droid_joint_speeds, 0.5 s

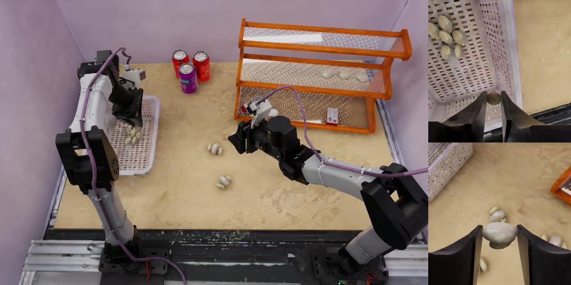R joints 39 91 49 25 -5 12, 347 10 156, 67 67 -32, 63 -74 -23, 42. L joints 8 114 107 -72 15 14, 392 325 149, 21 -23 -95, -16 -97 20, 18. Camera -158 29 963, 51 5 -86, 3 -100 -4

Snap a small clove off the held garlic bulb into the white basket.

[-0.06, 0.04, -0.13, 0.17, 0.07, 1.38, 1.00, 0.10, 0.12, -0.61, 0.74, -0.05, 0.06, 1.00]
